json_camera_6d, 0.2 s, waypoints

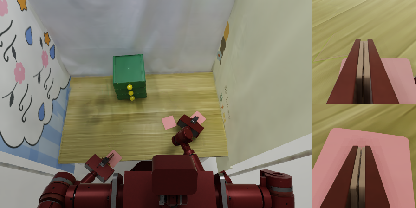R 258 93 1373, 52 -35 77, 78 56 -28, 0. L -252 295 1249, 50 -48 72, 79 60 -14, 0. Camera 1313, 1 -40 -92
{"right": {"position": [0.258, 0.093, 1.373], "rotation": [0.332, -0.753, -0.568, 0.784, 0.555, -0.277], "gripper": 0.000}, "left": {"position": [-0.252, 0.295, 1.249], "rotation": [0.362, -0.638, -0.679, 0.787, 0.599, -0.144], "gripper": 0.000}}

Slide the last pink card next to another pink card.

{"right": {"position": [0.256, 0.095, 1.373], "rotation": [0.336, -0.754, -0.564, 0.784, 0.556, -0.277], "gripper": 0.000}, "left": {"position": [-0.252, 0.295, 1.249], "rotation": [0.362, -0.638, -0.679, 0.787, 0.599, -0.143], "gripper": 0.000}}
